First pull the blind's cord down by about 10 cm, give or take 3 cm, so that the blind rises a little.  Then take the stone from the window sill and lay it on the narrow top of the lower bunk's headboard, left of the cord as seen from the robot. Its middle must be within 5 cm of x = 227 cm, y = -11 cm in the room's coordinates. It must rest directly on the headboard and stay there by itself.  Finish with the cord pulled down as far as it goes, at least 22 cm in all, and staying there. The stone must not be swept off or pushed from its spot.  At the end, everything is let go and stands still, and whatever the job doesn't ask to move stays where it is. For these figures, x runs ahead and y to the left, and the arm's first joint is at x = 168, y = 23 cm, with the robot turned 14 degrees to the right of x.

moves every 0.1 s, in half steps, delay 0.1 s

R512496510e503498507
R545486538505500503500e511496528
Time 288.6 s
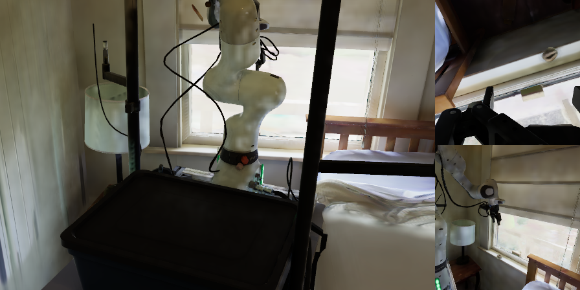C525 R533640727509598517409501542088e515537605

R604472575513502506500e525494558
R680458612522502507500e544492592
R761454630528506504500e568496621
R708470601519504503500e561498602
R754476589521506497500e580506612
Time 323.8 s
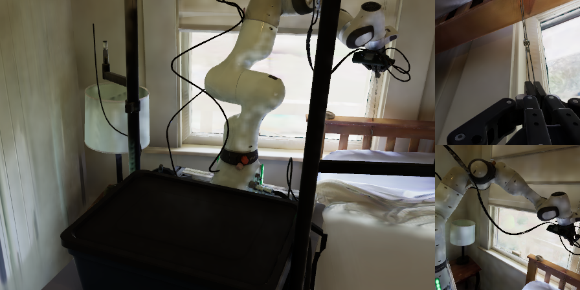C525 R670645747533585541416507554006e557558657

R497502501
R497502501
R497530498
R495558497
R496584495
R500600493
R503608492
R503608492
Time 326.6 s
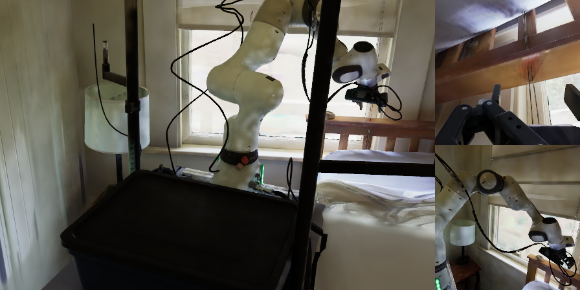C525 R664677737533585541416507554083e564565660

R465454469502500501505
R476466478
R483470482
R486468484
R487468487
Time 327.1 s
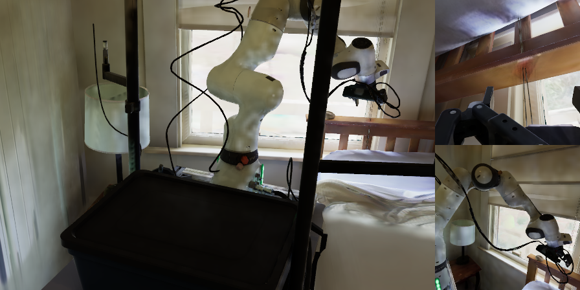C525 R661675734532586541416506553088e562560656

R489470491
R493480496
R497492498
hold
R502508501
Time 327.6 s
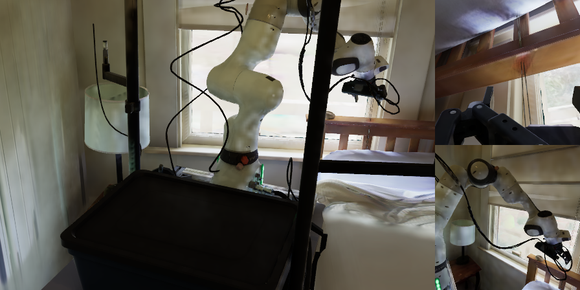C525 R660671733532585542416506554088e560557654

R503508502
R505506503
R507504504
R508504503
R508504503
R508504503
R507504504
R507502504
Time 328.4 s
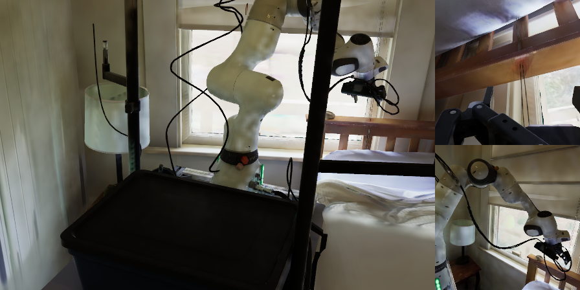C525 R659671732532585541416506554088e560557654

R506500506
R506500506
R505500503
hold
hold
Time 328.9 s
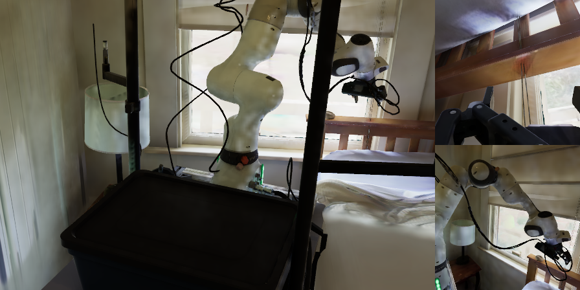C525 R660672733533585541416506554088e560557655

hold
hold
hold
hold
hold
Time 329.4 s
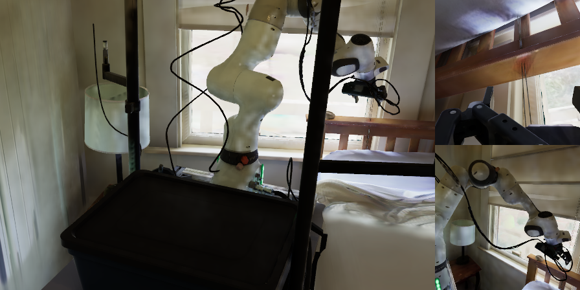C525 R660672733533585541416506554088e560558655

hold
hold
hold
hold
hold
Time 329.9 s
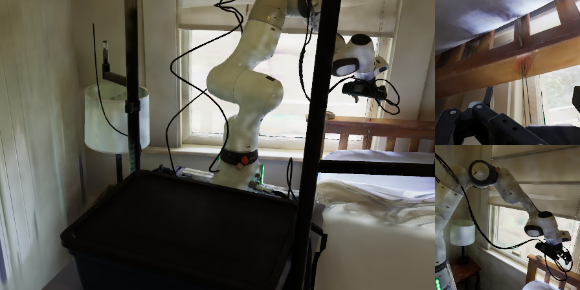C525 R660672733533585541416506554088e560558655

hold
hold
hold
hold
hold
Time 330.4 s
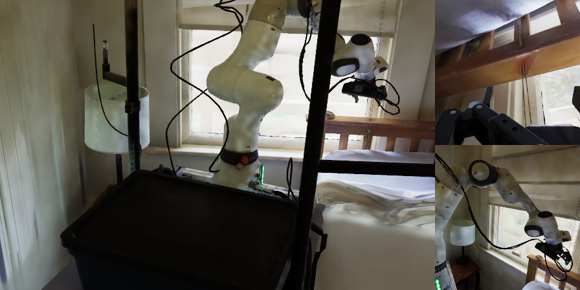C525 R660672733533585541416506554088e560558655

done
